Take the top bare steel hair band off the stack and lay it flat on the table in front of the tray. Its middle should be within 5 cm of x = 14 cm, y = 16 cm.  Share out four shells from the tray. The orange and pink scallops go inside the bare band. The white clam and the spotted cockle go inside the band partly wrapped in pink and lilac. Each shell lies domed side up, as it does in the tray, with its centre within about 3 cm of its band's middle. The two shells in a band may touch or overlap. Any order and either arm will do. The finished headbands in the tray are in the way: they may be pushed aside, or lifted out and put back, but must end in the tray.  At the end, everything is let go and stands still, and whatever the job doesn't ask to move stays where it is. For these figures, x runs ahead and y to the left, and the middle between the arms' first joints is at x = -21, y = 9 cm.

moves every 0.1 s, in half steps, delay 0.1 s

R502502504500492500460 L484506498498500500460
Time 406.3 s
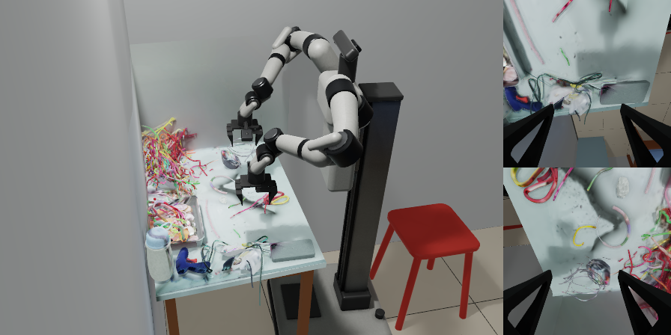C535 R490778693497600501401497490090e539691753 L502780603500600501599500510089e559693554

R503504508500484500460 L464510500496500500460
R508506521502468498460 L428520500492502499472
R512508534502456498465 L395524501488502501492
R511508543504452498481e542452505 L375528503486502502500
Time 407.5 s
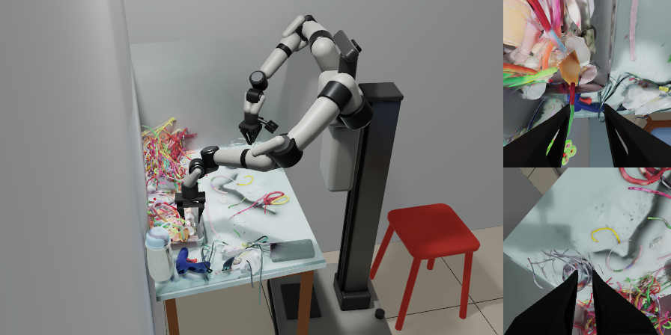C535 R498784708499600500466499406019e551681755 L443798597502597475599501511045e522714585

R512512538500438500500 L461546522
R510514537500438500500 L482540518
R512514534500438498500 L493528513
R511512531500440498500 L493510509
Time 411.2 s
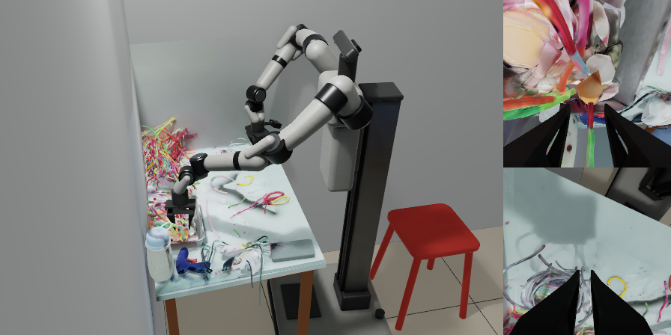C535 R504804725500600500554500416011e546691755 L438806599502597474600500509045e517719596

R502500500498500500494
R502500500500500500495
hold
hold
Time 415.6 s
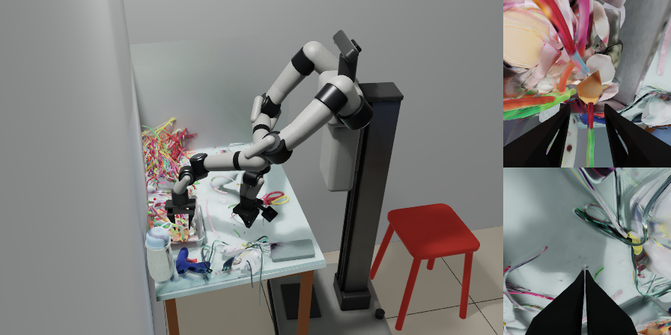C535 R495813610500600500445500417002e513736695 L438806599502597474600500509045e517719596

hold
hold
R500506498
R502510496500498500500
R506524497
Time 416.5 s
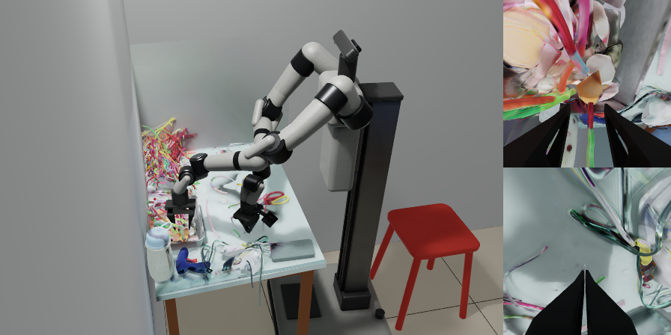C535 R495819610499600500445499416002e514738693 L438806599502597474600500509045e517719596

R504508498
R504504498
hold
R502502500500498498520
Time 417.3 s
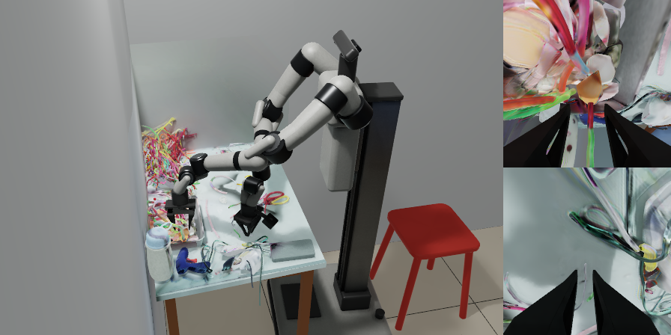C535 R496820610500600500446500416021e515739693 L438806599502597474600500509045e517719597

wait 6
R500492500 L502502500498496500500
R500484500 L502506500496494500500
R499456506 L506514501494490497500
R499436512 L510522501490486497500
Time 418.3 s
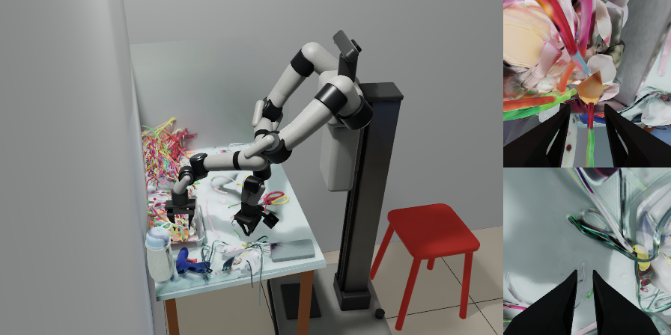C535 R496816608499600497447497415021e514736695 L438807599503596472599500512045e517720599

R497420550 L510524503494490497500
R495414584 L507524509
R489436623506504499500 L504518502
R488460644506504499500e503424619 L502516498
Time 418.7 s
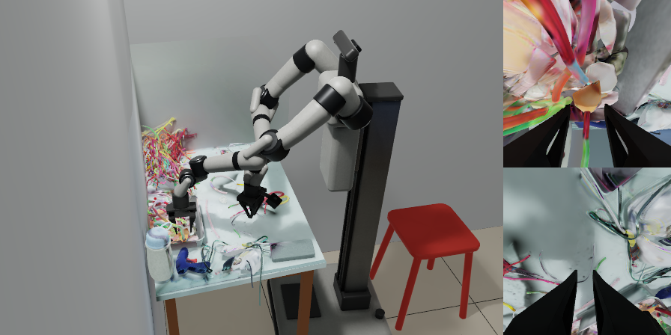C535 R498799619499600496448497414021e512727708 L440811599505595469599500516045e516721603

R492472652506504499500e519418623 L502514502
R488466650506502503500 L502514502
R495462642 L502510502
R496464644 L502508502
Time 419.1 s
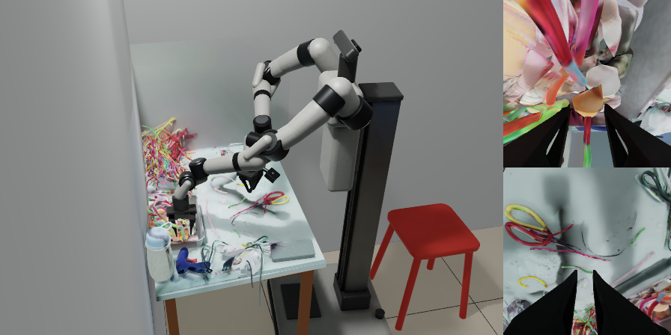C535 R497792647500600499448499415021e518712730 L440813599506595469599500516045e515722605

R496466646 L502504502
R496464646 L502504502
R496462644
R497460642
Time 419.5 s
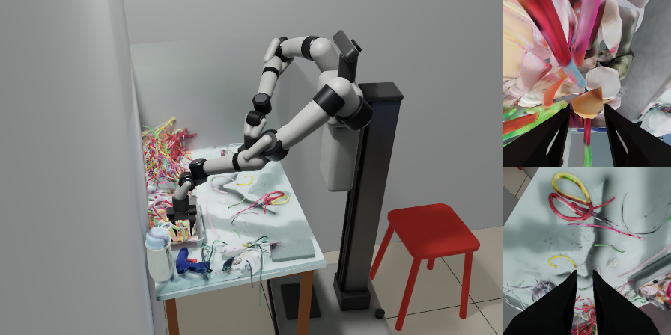C535 R498786674500600500448500414021e533695747 L439813599505595469599500516045e515722605

R497458642
R497456640
R495456640
R497458642
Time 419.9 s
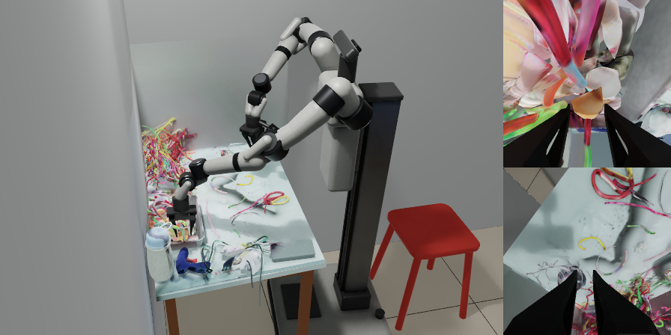C535 R499778700501600499449500414021e552681755 L439813599505595469599500516045e515723605

R497460638502506502500
R498460629
R498468594
R497478564
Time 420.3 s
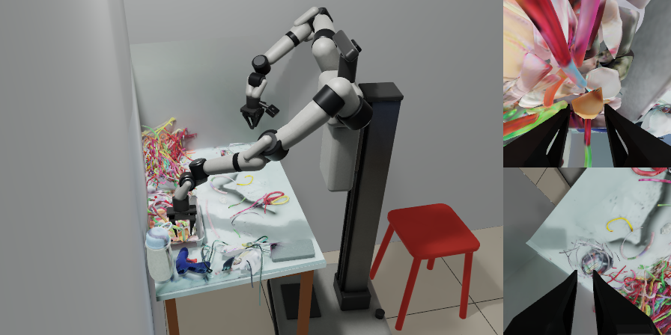C535 R499772725500600501447501415021e564673755 L439813599505595469599500516045e515723605

R499486528
R497492510
R497494506
R497494506
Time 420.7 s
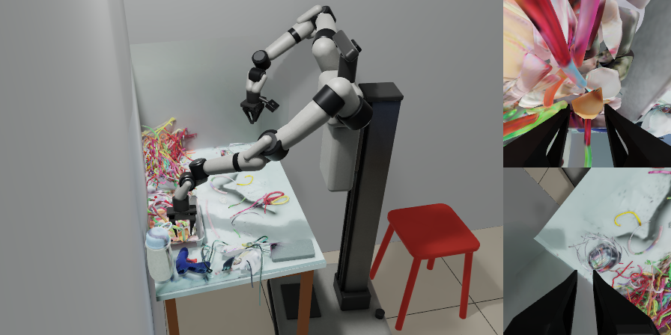C535 R500771727501600500447500415021e566672755 L439813599505595469599500516045e515723605

R497494506
R497494506
R498494504
R498496504
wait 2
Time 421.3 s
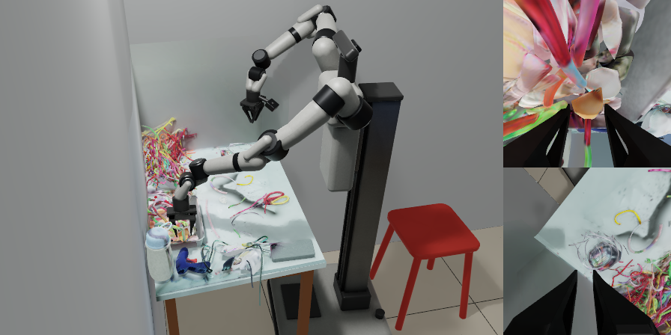C535 R499770728500600500447500415021e567672755 L439813599505595469599500516045e515723605

hold
hold
L500500500500500500495
L500500500500500500495
L500500500500500500492
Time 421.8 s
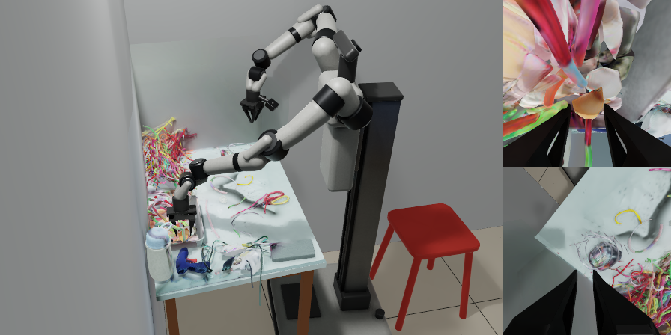C535 R499770728500600500447500415021e567672755 L439813599505595469599500516042e515723605

L500500498500500500492
L500500498500500500495
L500500498500500500495
L500500498500500500506
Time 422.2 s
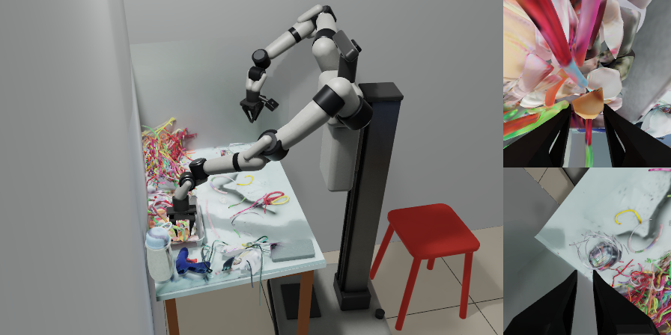C535 R499770728500600500447500415021e567672755 L439813599505595469599500516042e515723605

hold
hold
hold
L500500498500500500514
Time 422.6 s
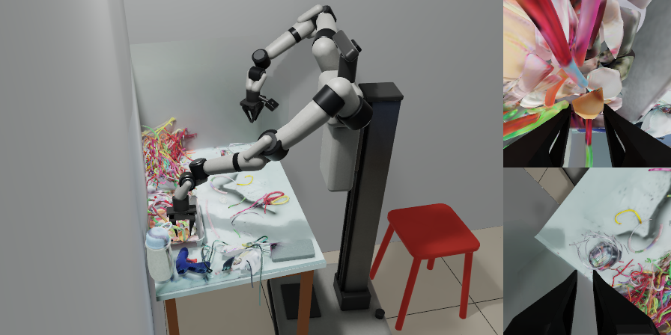C535 R499770728500600500447500415021e567672755 L439813599505595469599500516042e515723605

hold
L500498498500500500496
L496496498500500502492
L496496498
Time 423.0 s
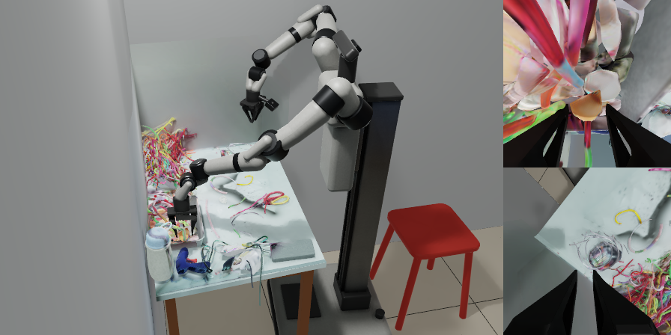C535 R499770728500600500447500415021e567672755 L440814600505595469599499516044e515723605

L496496498
L496494498
L496496498
L496496498
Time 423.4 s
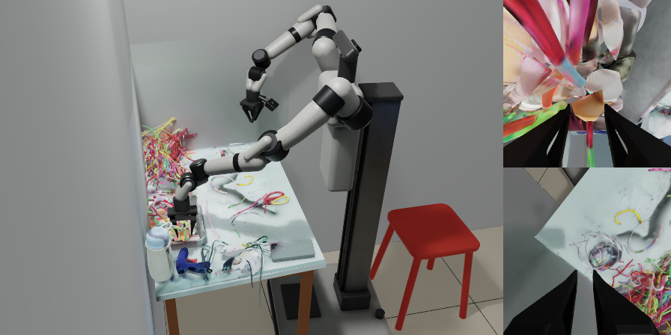C535 R499770728500600500447500415021e567672755 L440814600505595470599499516045e516723605

L498494500
L498492502
L500492504
L499494506
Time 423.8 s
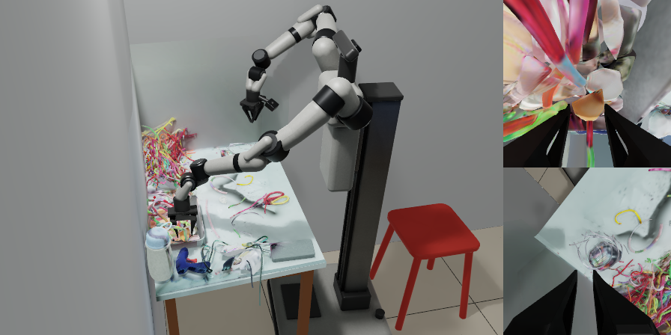C535 R499770728500600500447500415021e567672755 L440814600505595469599500516045e516723604

L500494504
L500494504
L498496504
L498496502
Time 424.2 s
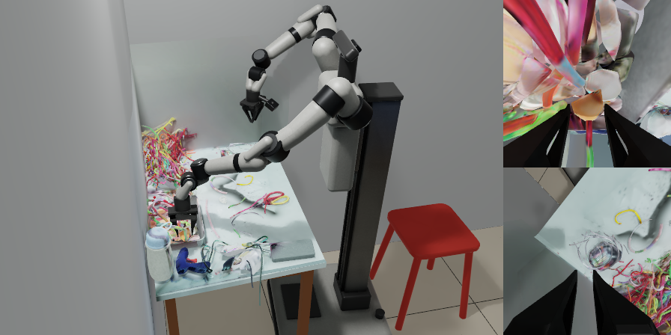C535 R499770728500600500447500415021e567672755 L440814600505595469599500516045e516723604

L500496502
L500496502
hold
hold
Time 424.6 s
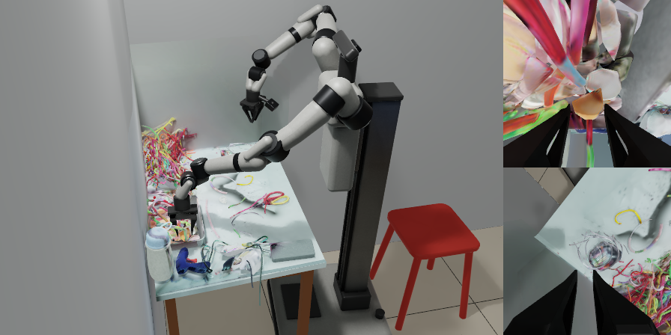C535 R499770728500600500447500415021e567672755 L440813600505595469599500516045e516723604

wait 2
L500496502
L502494502
L500494500
hold
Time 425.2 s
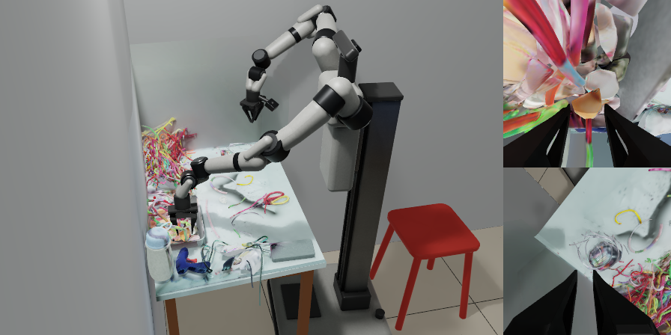C535 R499770728500600500447500415021e567672755 L440812601505595470599500516045e516722604

hold
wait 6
L500500500500500500495
L500500500500500500495
L500500500500500500492
